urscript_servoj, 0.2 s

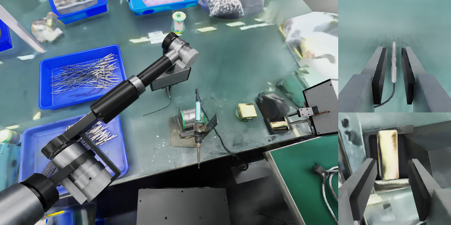R joints 127 -55 -110 -94 53 108 -69, 455 -376 92, 10 17 -98, 99 3 10, 24. L joints -132 -110 134 -46 -12 86 -65, 624 80 25, 9 3 -100, 34 -94 0, 12. Camera 257 79 638, 39 -1 -92, -1 -100 0
servoj([2.2198, -0.9633, -1.9192, -1.6345, 0.9189, 1.8879, -1.1978]) # right
rq_move(179) # right
servoj([-2.3028, -1.9154, 2.3458, -0.7946, -0.2075, 1.5008, -1.1365]) # left
rq_move(218) # left

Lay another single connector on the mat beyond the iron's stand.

servoj([2.2210, -0.9668, -1.9234, -1.6300, 0.9179, 1.8902, -1.1986]) # right
rq_move(180) # right
servoj([-2.3028, -1.9154, 2.3454, -0.7946, -0.2075, 1.5007, -1.1393]) # left
rq_move(217) # left
